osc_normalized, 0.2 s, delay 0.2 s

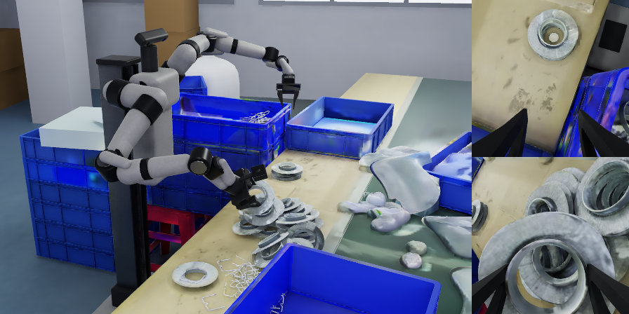R 454 -209 121, 41 73 -55, 45 -69 -57, 69. L 379 457 238, 13 -45 -88, -96 -28 0, 44. Camera 921 -1651 801, -32 88 -34, 94 35 0

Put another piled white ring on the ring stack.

[0.003, 0.290, 0.072, -0.106, -0.031, 0.102, -0.27, 0.000, 0.000, 0.000, 0.000, 0.000, 0.000, -0.01]
